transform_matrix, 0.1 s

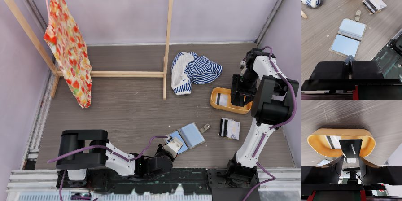R 332 -377 65, 0 1 -100, -25 -97 -1, 53. L 106 -68 24, 64 -61 -47, -69 -73 0, 0. Camera -172 0 960, 50 2 -87, 0 -100 -3
right matrix: 0.967 -0.255 -0.005 0.332 -0.255 -0.967 0.010 -0.377 -0.007 -0.009 -1.000 0.065; gripper: 0.053
left matrix: 0.347 -0.688 0.638 0.106 -0.324 -0.726 -0.607 -0.068 0.880 0.004 -0.474 0.024; gripper: 0.000

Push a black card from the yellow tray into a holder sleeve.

right matrix: 0.967 -0.255 0.011 0.333 -0.255 -0.967 0.007 -0.379 0.009 -0.010 -1.000 0.075; gripper: 0.050
left matrix: 0.347 -0.688 0.638 0.106 -0.323 -0.726 -0.607 -0.068 0.881 0.004 -0.474 0.024
